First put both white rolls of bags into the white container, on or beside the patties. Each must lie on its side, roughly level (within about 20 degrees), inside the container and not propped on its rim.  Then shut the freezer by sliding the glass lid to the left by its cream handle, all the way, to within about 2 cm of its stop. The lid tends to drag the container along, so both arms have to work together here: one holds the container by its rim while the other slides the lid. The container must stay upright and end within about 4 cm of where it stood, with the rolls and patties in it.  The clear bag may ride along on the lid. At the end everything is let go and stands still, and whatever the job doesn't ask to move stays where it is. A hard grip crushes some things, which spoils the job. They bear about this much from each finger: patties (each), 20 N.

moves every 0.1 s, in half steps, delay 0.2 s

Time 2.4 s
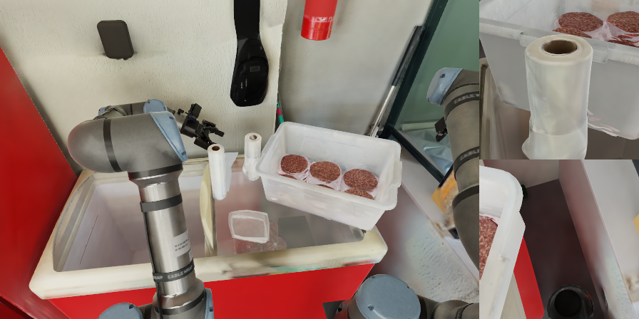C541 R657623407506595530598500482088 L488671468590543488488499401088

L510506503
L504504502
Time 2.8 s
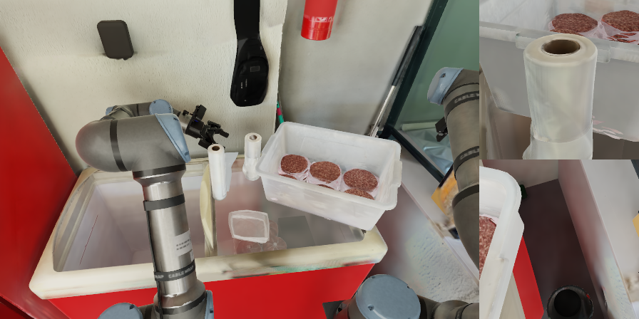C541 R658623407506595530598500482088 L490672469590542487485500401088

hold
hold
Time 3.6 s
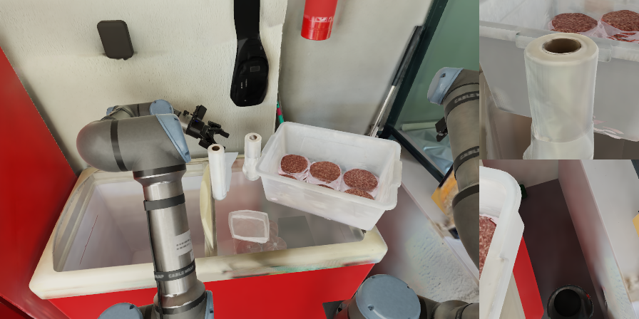C541 R658623407506595530598500482088 L491672469590542487485500401088

L603550490
L615556487
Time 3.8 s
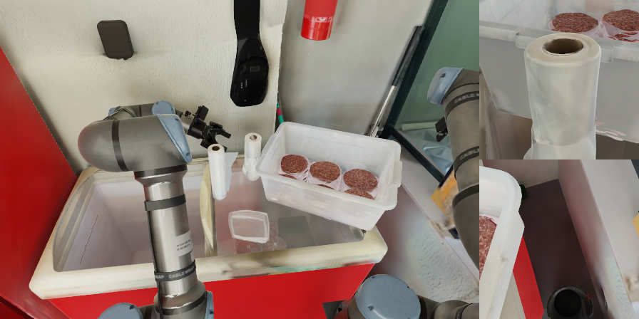C541 R657622407506595530598500482088 L494674469590542487485500401088

L611554487
L601548486
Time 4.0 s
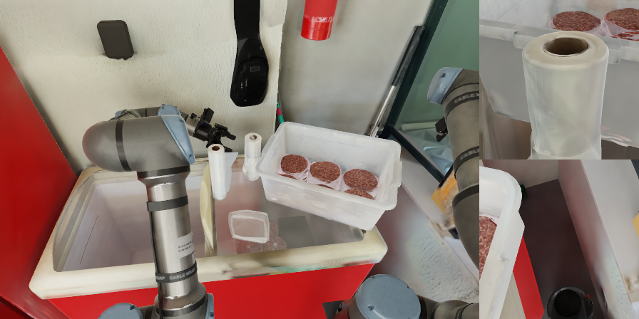C541 R657622407506595530598500482088 L499676468590542487485500401088

L579538489
L559528492
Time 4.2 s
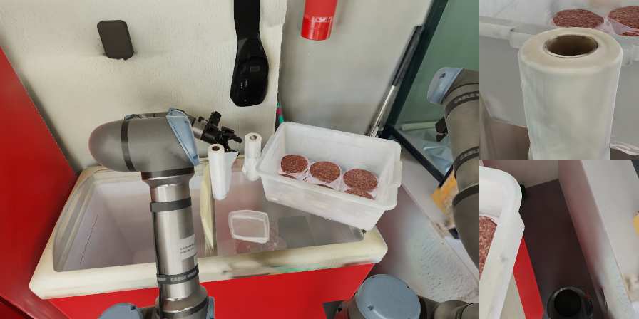C541 R657622407506595530598500482088 L508680468590542487485500401088

L538518494500500500460
L524512496500500500460
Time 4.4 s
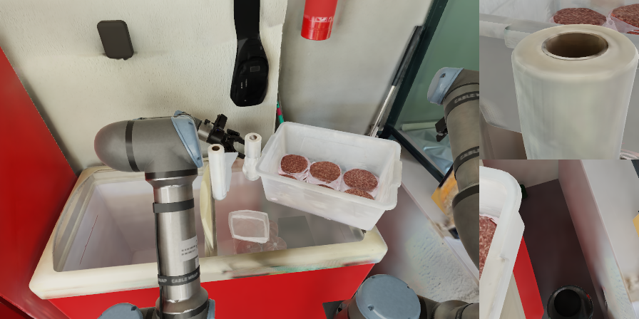C541 R657623407506595530598500482088 L512682467590542487485500401088

L512508497500500500460
L506504496
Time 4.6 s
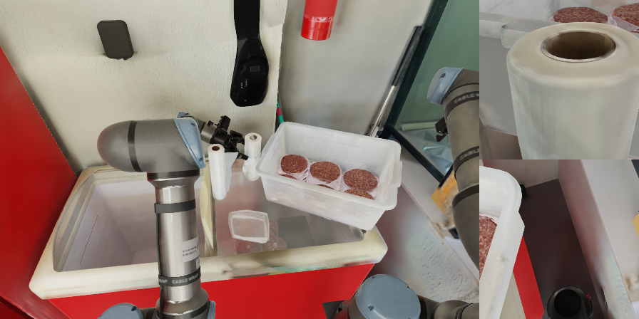C541 R657623407506595530598500482088 L514683467590542487485500401088

L504502498500500500460
L502502498500500500460
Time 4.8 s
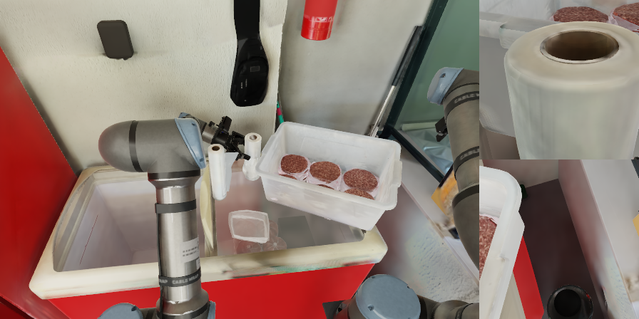C541 R657623407506595530598500482088 L515683467590542487485500401072

L502502498500500500460
L500490498500500500460
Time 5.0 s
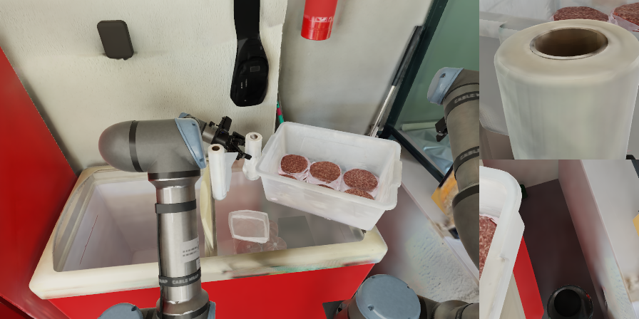C541 R657623407506595530598500482088 L515684467590542487485500401066

L498476498500500502490
L490448499503502512490
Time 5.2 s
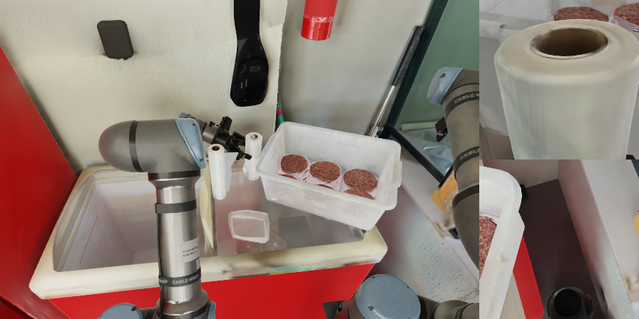C541 R657623407506595530598500482088 L515683467590542487485500401066

L484420503505504520490
L472382506512506537490
L463356508517508551490
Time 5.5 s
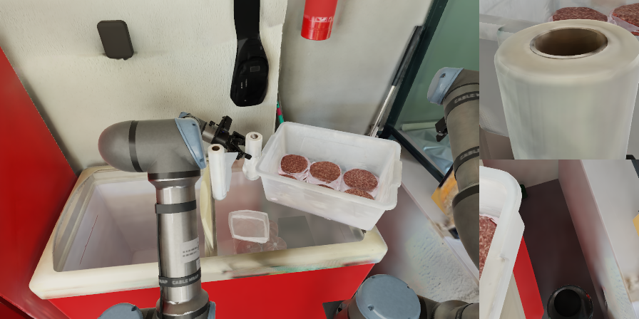C541 R657623407506595530598500482088 L515682466589544486485500401066

L470348500522510570490
L478344493527512584490
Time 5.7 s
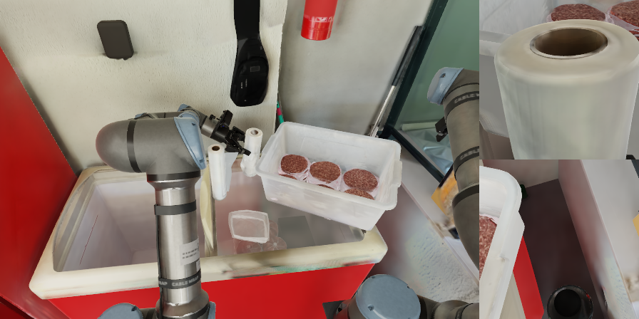C541 R657623407506595530598500482088 L513674467584552486483501401066

L512360473530514592490
L541374456534514598490
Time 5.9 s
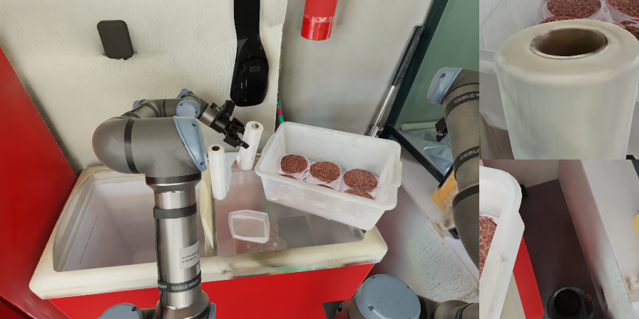C541 R657623407506595530598500482088 L511665467575564486480502402066

L584396433534516600490
L620412415536516602490
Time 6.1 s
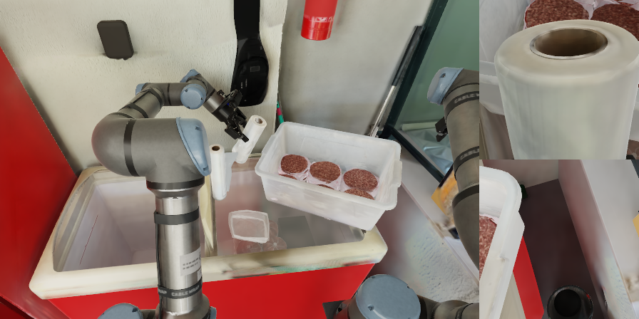C541 R657623407506595530598500482088 L512659465564575487477503403066

L649424401536516602490
L665432392536516602490
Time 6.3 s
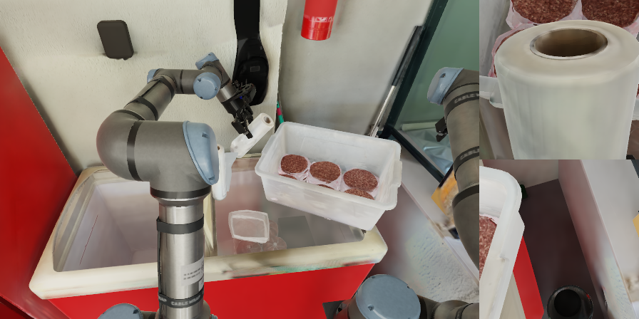C541 R657623407506595530598500482088 L518652460542591491471504404066

L671444389536514598490
L673456389536514596490
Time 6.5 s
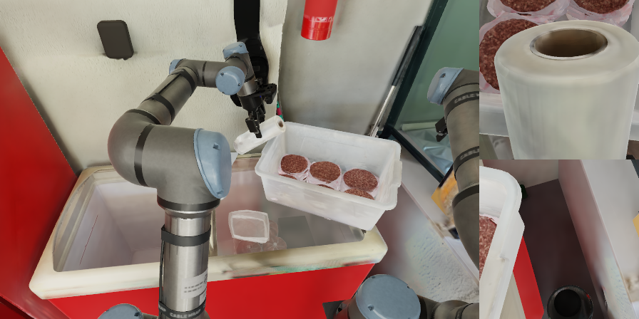C541 R657623407506595530598500482088 L525650456526596495468504405066

L661492398531514584490
L650522405527512576490
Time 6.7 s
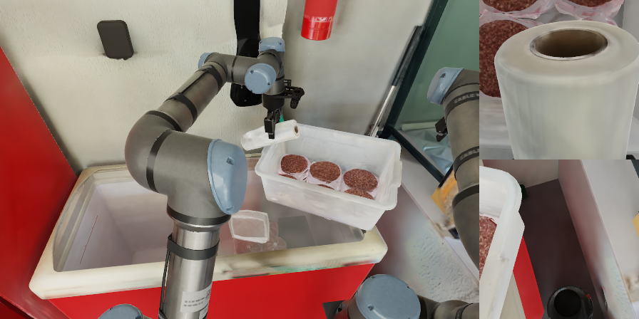C541 R657623407506595530598500482088 L538646447500600503463503407066

L627570420522510558490
L608612433517508545490
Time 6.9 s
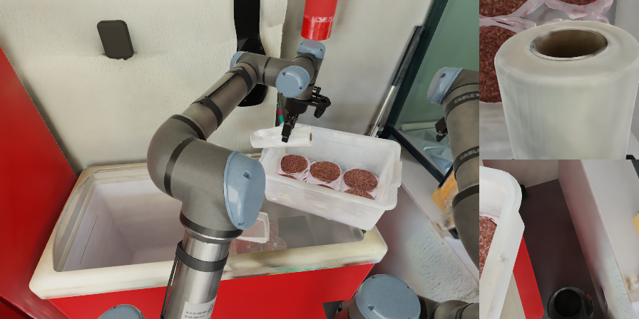C541 R657623407506595530598500482088 L548646441482598509460501408066

L589652448512506531490
L575682457509504521490
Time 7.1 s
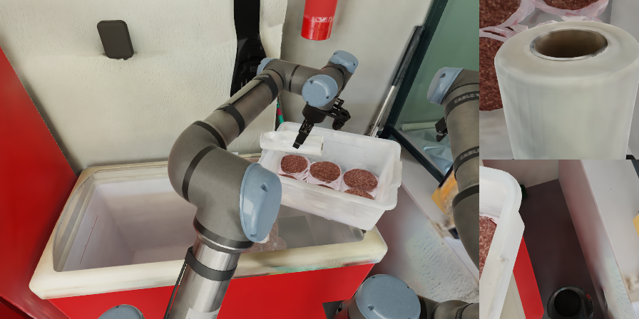C541 R657623407506595530598500482088 L555650436471595514458500409066

L560690466505502512490
L550688471503502508490
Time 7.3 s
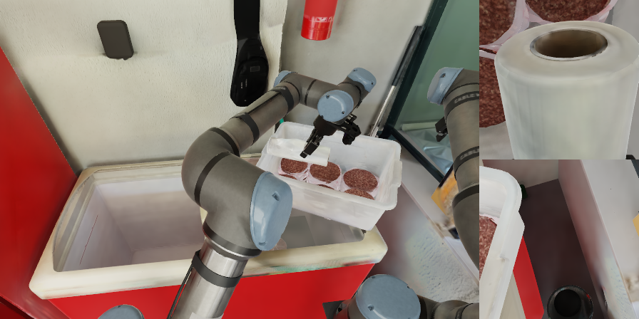C541 R657623407506595530598500482088 L559657434467593516457500410066

L538660476502500506490
L529636482
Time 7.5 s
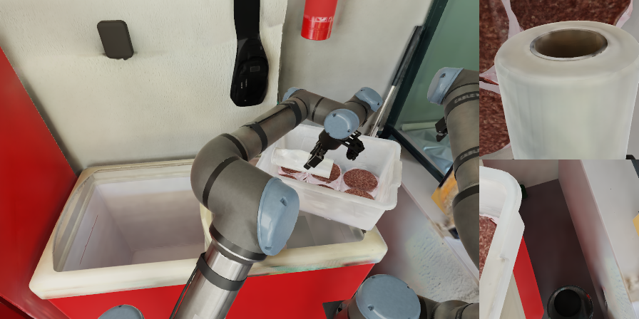C541 R657623407506595530598500482088 L564672431464591517457500410066

L519598487
L510568493
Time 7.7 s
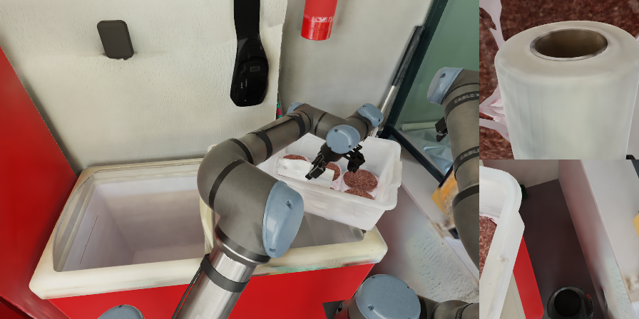C541 R657623407506595530598500482088 L566679430463591518456500410066

L504540496
L502522500
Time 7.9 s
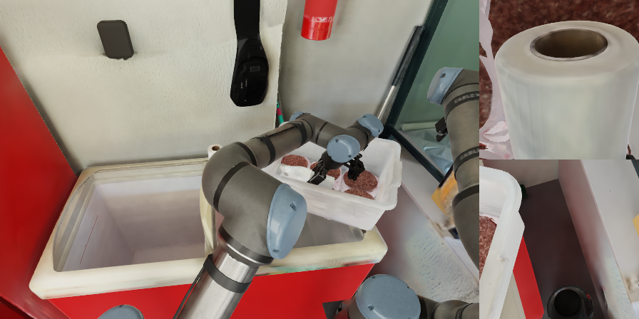C541 R657623407506595530598500482088 L568687429462591518457499410066

L500510500
L500504502
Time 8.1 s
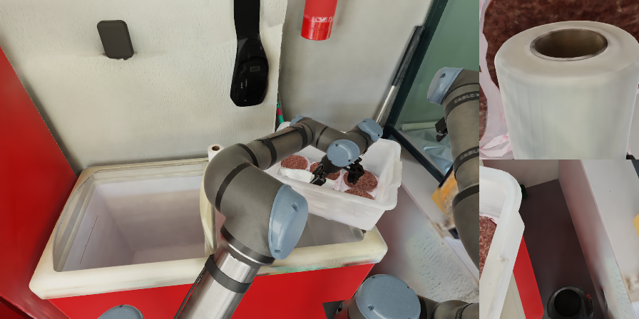C541 R657623407506595530598500482088 L568689429462591518457499410066

hold
hold
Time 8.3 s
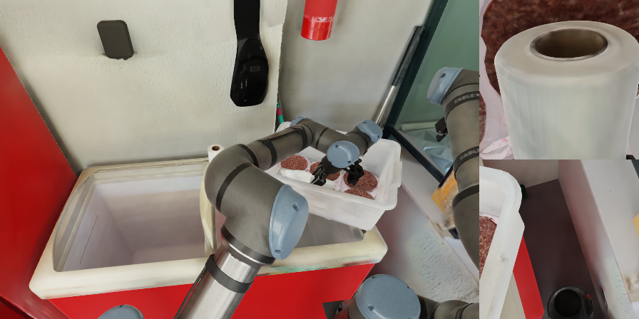C541 R657623407506595530598500482088 L568690429462591518457499410066

hold
L498500500502500500522
L498498500502500500522
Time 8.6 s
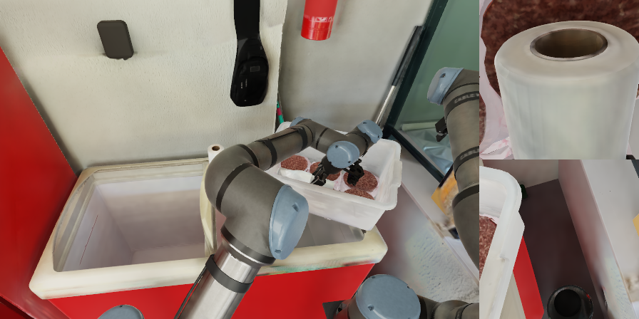C541 R657623407506595530598500482088 L568690429462591518457499410066

L498498500502500500522
L498496500500500500522
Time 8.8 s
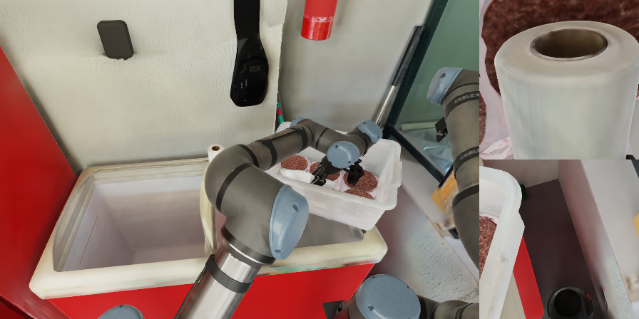C541 R657623407506595530598500482088 L568690429462591518457500410066

L498484500500500500522
L500470500500500500505
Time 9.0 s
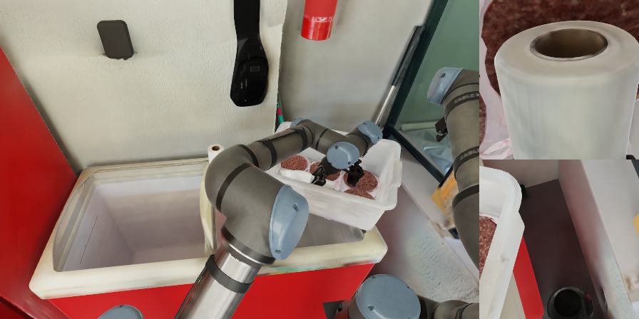C541 R657623407506595530598500482088 L568690429462591518457500410082

L488448507496500494500
L477428515495500488500
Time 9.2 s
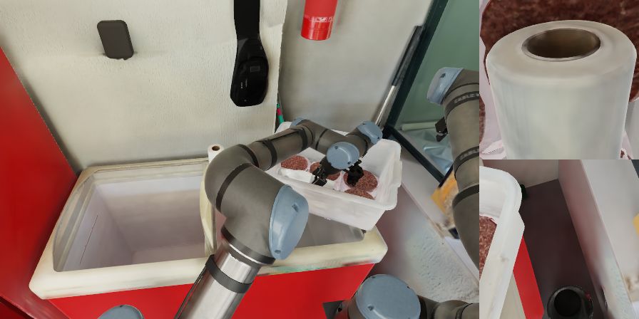C541 R657623407506595530598500482088 L568690429462591518457500410088

L452406525492500475500
L432388534486498467500
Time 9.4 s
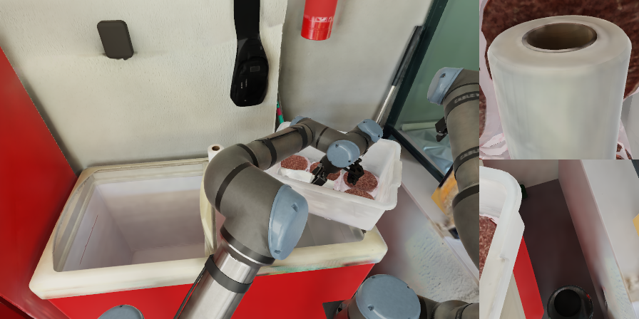C541 R657623407506595530598500482088 L567687429462591518457500410088

L397386538481498455500
L371386540477496444500
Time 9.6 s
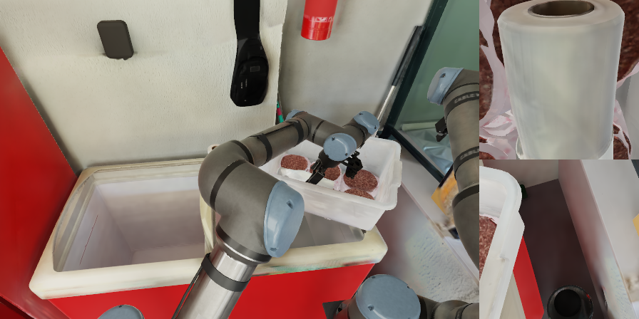C541 R657623407506595530598500482088 L564681431467593516457500410088

L346394532476496438500
L330400523474496434500
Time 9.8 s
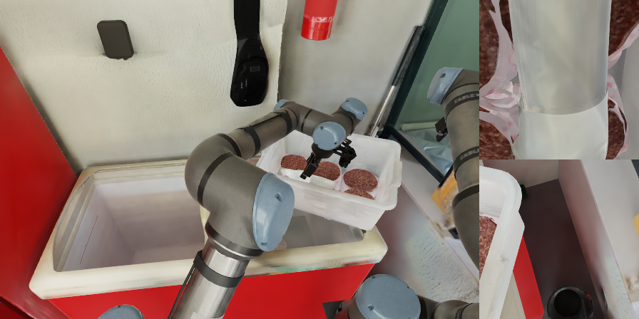C541 R657623407506595530598500482088 L558674434476596511458500409088

L319406511474496432500
L312410500474496432500
